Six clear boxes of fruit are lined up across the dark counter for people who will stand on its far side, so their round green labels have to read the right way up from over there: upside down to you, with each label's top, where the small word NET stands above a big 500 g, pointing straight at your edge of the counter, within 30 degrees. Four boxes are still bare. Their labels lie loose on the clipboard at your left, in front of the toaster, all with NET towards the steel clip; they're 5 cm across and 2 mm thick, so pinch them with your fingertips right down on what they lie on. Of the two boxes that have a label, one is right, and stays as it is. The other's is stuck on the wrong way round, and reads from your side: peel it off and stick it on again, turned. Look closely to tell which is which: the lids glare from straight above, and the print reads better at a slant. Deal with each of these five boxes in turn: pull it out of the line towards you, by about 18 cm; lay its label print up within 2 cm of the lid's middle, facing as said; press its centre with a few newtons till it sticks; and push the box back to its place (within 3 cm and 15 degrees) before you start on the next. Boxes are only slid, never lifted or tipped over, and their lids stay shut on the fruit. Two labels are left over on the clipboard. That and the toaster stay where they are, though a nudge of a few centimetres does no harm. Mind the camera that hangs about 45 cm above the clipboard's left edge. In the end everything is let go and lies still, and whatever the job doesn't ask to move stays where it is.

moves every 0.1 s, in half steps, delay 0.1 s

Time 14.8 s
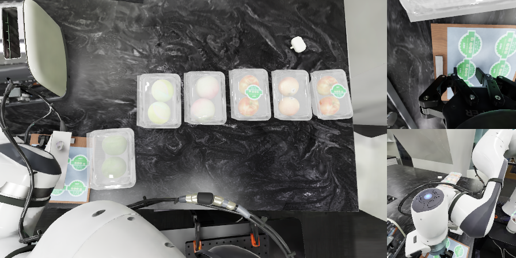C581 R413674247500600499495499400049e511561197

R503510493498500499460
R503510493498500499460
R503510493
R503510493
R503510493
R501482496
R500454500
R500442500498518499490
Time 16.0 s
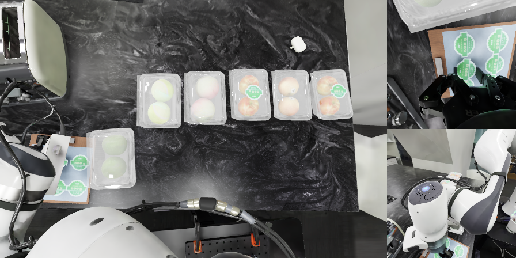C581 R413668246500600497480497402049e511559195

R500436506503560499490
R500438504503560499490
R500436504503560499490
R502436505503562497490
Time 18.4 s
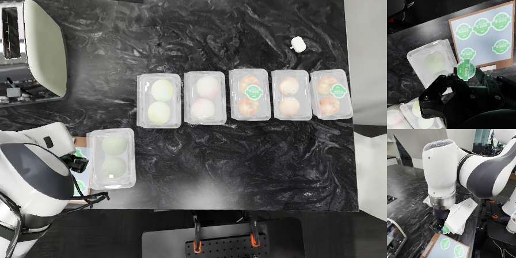C581 R434650247502600498406502534049e520539179

R534480496507560505490
R534482496505560504490
R534482496505560504490
R533484498505562504490
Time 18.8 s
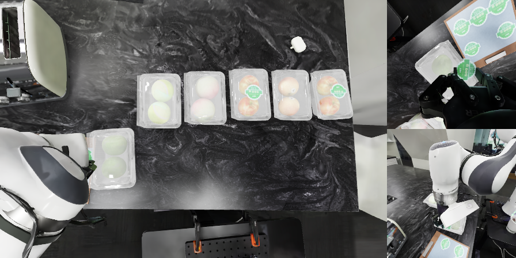C581 R440650247502600499420502559049e521536176

R532486499505562504490
R530488499505560504490
R530490499505560504490
R529490498506560507490
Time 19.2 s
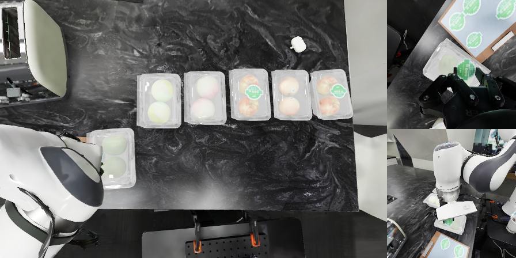C581 R446651248503600499440503580049e523534174

R529492498506560507490
R527492497504558506490
R522490498504552506490
R516488497504544506490
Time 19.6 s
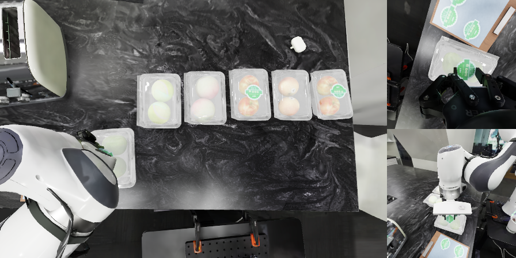C581 R452653248502600499464502593049e525533173

R505484498504532506490
R503484499504528506490
R503486499504530506490
R504486500504532506490
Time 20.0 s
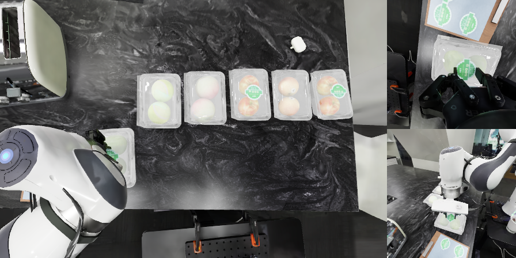C581 R455654248503600499479502598049e525532172

R506488500505532504490
R502486501504524506490
R498484499504516506490
R494484498504510506490
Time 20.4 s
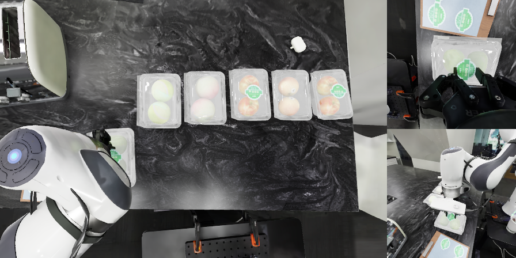C581 R456654248503600499490501600049e526532171

R494484500504508506490
R492484499504508506490
R492484499504508506490
R494486500503506503490
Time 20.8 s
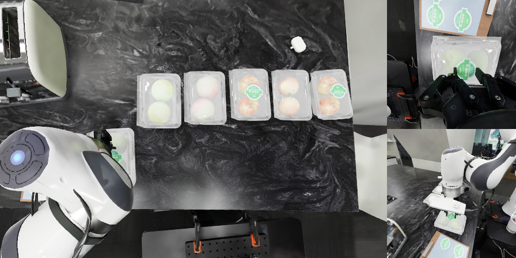C581 R456654248502600500493501600049e526532170

R494488498
R496492500
hold
hold
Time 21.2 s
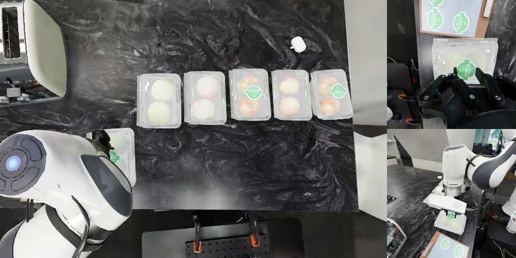C581 R455652247500600501495499600049e526531169

R501504503
hold
hold
hold
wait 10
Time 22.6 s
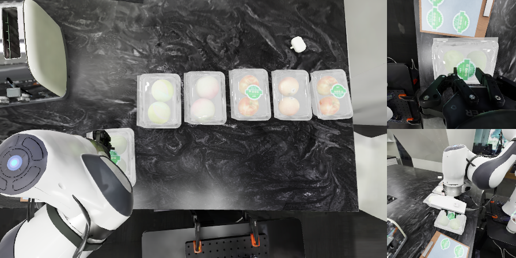C581 R456653247501600501495499600049e526531169

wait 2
R496500500500496500490
R492502499
R494508500
R494514500
R496514500
R496516500
R496516500
R498512499
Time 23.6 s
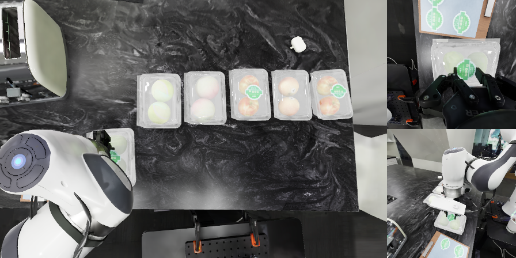C581 R455654247500600500495500600049e526532170

R498518499
R498524499
R498526499
R500500500500500500490
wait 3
R500500500500500500520
R500500500500500500520
R500500500500500500520
